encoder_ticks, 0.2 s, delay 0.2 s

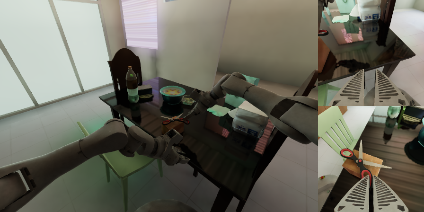R joints -9 -34 -53 -59 14 -39 62, 562 -151 130, 29 50 -82, 86 -51 -1, 8. L joints 38 44 54 -129 -58 60 7, 292 -100 92, 32 -63 -71, -89 -45 0, 29. Base. Camera -119 26 639, 86 -1 -51, -2 -100 -2
1947,1658,1449,1379,2203,1606,2758,8,2484,2553,2658,579,1386,2726,2125,29,0,0,2048

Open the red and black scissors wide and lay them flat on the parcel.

1957,1688,1439,1438,2196,1643,2759,0,2476,2564,2671,574,1368,2715,2138,29,0,0,2048
